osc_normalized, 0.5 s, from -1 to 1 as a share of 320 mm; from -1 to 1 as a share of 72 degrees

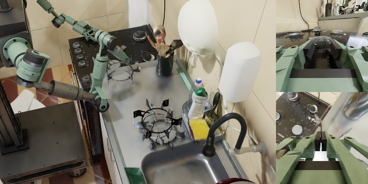R 510 -192 84, 45 27 -85, 53 -85 1, 3. L 442 319 -125, 57 -82 -9, -82 -57 0, 39. Camera 147 -1614 1430, 20 65 -74, 96 -29 0

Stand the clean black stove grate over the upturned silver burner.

[0.032, 0.415, -0.002, 0.000, 0.001, 0.081, 1.00, -0.121, 0.175, 0.239, 0.093, 0.061, -0.001, -0.60]
